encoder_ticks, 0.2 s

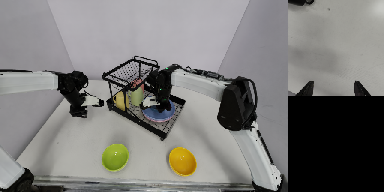R joints 42 135 124 -73 5 -57, 370 -83 90, 13 1 -99, -98 -17 -13, 5. L joints -16 98 69 -47 -4 61, 349 316 93, 25 1 -97, -95 -22 -24, 59. Camera -90 4 591, 76 0 -66, 2 -100 1
2522,3581,3459,1223,2101,1400,5,1868,3165,2832,1513,2002,2747,59

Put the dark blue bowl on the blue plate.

2523,3581,3440,1243,2104,1402,0,1868,3165,2832,1513,2002,2747,60
